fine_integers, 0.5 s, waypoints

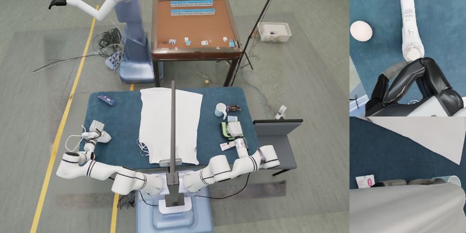R 346 -392 162, 36 47 -81, 91 0 41, 4, tips -13 100 109, -30 107 137, -28 70 86, -43 79 73, -62 80 69. L 391 513 160, 1 10 -100, 98 -22 -2, 0, tips 13 99 105, 41 101 134, 33 78 77, 44 84 63, 57 82 49. Camera -166 0 1375, 47 -3 -88, -7 -100 -1
34601,-39233,16206,-19693,-21892,-9613,351,-1279,9991,10856,-3011,10716,13724,-2759,6996,8581,-4331,7915,7338,-6195,7978,6879,39115,51299,16004,-23952,-19157,-1010,0,1326,9865,10475,4090,10076,13434,3285,7848,7712,4390,8448,6322,5668,8193,4905

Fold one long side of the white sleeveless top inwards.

37135,-35921,15893,-19226,-22179,-8703,0,-1206,10052,10629,-2979,10530,13609,-2759,6996,8581,-4331,7915,7338,-6195,7978,6879,37149,43708,15819,-25475,-17028,-67,0,1326,9865,10476,4088,10068,13429,3285,7848,7711,4390,8447,6322,5666,8194,4902
